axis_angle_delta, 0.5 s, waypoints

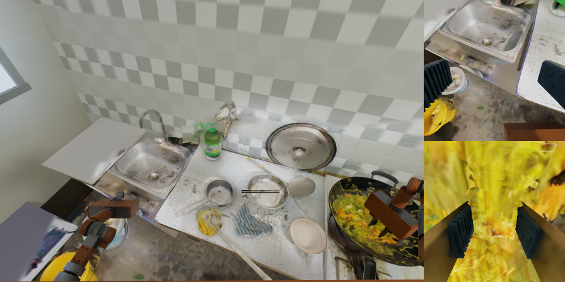R 400 -690 165, -11 -9 -99, -96 -26 13, 37. L 520 374 203, 72 -1 -69, -2 -100 0, 88. Base. Camera 57 0 1017, 72 0 -70, 0 -100 0

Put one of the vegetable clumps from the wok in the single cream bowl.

right position: 0.1 0.0 0.1; rotation: 0.44 -0.85 0.29 0.1; gripper: 3.0
left position: 0.0 0.0 0.0
base: 0.0 0.0 0.0
